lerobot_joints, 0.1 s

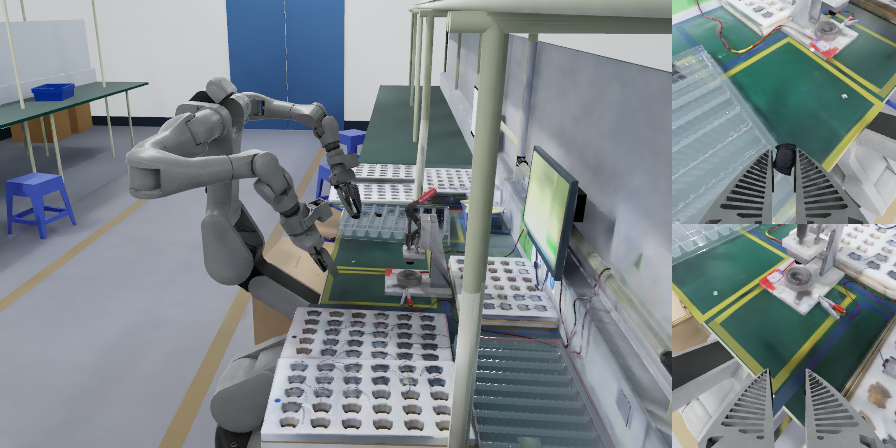R joints -153 -78 63 -141 79 -59 4, 355 -231 114, 37 35 -86, 68 -73 0, 43. L joints 153 76 -62 -127 -56 53 -31, 388 320 107, 36 -36 -86, -68 -73 2, 28. Camera 539 -1765 818, -10 93 -34, 99 11 0
{"right_j1.pos": -152.5, "right_j2.pos": -78.3, "right_j3.pos": 62.5, "right_j4.pos": -141.1, "right_j5.pos": 79.1, "right_j6.pos": -58.9, "right_j7.pos": 4.1, "right_grip.pos": 36, "left_j1.pos": 153.1, "left_j2.pos": 76.0, "left_j3.pos": -62.5, "left_j4.pos": -127.1, "left_j5.pos": -56.3, "left_j6.pos": 52.9, "left_j7.pos": -31.4, "left_grip.pos": 23}

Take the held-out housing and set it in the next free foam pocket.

{"right_j1.pos": -152.2, "right_j2.pos": -81.4, "right_j3.pos": 61.7, "right_j4.pos": -139.6, "right_j5.pos": 76.9, "right_j6.pos": -57.2, "right_j7.pos": 7.7, "right_grip.pos": 36, "left_j1.pos": 152.9, "left_j2.pos": 79.3, "left_j3.pos": -61.6, "left_j4.pos": -127.1, "left_j5.pos": -55.6, "left_j6.pos": 51.2, "left_j7.pos": -32.1, "left_grip.pos": 20}
